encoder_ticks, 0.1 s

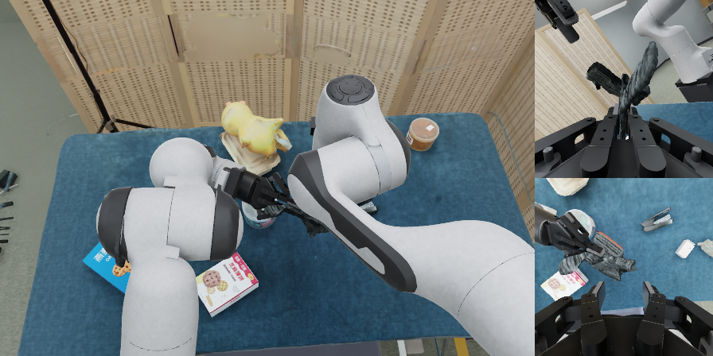R joints 18 -18 7 -130 2 112 -19, 413 -57 354, 1 0 -100, -5 -100 0, 47. L joints -13 39 16 -110 -72 66 145, 450 7 203, -47 -88 4, -72 35 -61, 7. Camera -19 53 1181, 49 2 -87, 0 -100 -2
2248,1841,2128,566,2069,3328,1834,47,1896,2492,2225,801,1224,2801,3700,7

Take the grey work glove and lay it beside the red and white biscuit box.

2242,1810,2115,575,2070,3287,1818,47,1884,2424,2270,707,1235,2860,3619,0
